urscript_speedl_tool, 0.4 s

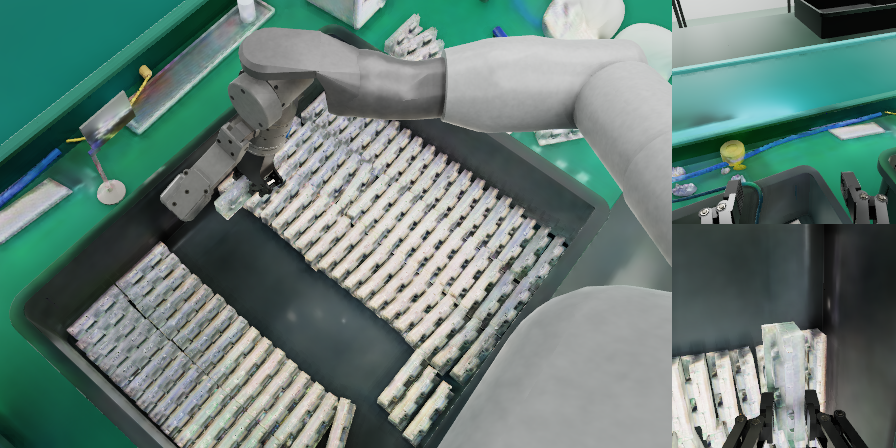R -123 767 446, -24 96 12, -73 -26 63, 22. L -427 555 -6, -57 24 79, 81 -1 59, 72. Camera 907, 0 90 44, 100 0 0

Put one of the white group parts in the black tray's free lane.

speedl(in_tool([0.109, 0.012, 0.069, 0.12, 0.02, -0.03]), a=5) # right
rq_move(255) # right
speedl(in_tool([0.000, 0.000, 0.000, 0.00, 0.00, 0.00]), a=5) # left
rq_move(0) # left
